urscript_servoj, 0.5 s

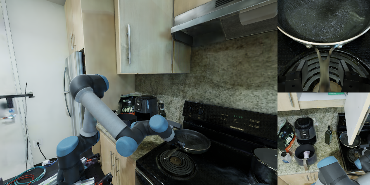R joints -244 -74 108 -142 -49 -65, 526 -403 149, 69 9 -72, 12 -99 0, 43. Camera -30 -754 568, 60 78 -15, 79 -61 -1
servoj([-4.2579, -1.2859, 1.8908, -2.4796, -0.8557, -1.1281])
rq_move(127)

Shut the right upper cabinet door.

servoj([-4.2500, -1.4541, 2.2065, -3.3188, -0.7507, -0.4179])
rq_move(176)
